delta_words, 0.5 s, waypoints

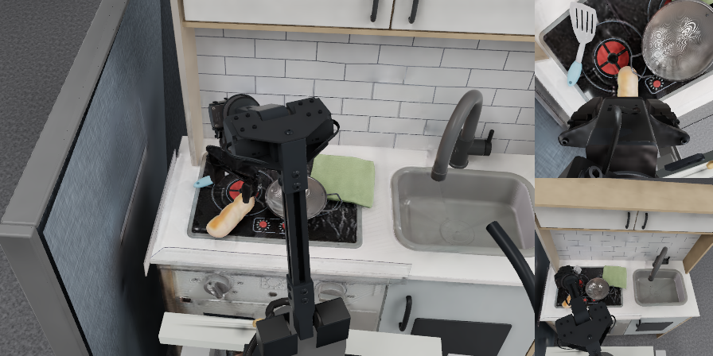R -57 762 696, -3 100 4, 80 5 -60, 56. Camera 900, 0 73 68, 100 1 0

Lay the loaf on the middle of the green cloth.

R left 4 down 15 near 10 tipnear 2 cw 1 tipright 1
